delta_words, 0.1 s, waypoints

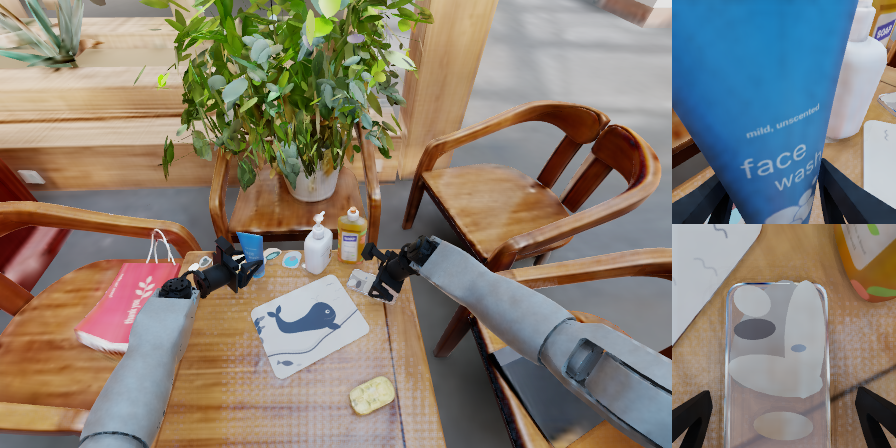R 118 800 535, -46 86 21, 41 0 91, 89. L -224 718 553, 66 27 71, 73 -1 -68, 49. Base. Camera 829, 0 72 69, 100 0 0

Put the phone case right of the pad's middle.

R left 8 down 12 near 2 tipaway 0 open 1 L tipnear 1 close 34 B500500500
